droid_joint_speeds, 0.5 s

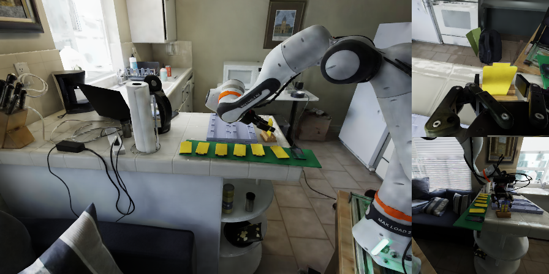R joints 2 32 -8 -94 -38 77 -38, 472 -218 64, -69 -58 -44, -64 77 0, 66. Camera 225 698 460, 50 -74 -45, -83 -56 1

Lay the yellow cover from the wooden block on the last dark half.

[0.00, -0.01, 0.00, -0.01, 0.00, 0.01, 0.00, 0.25]
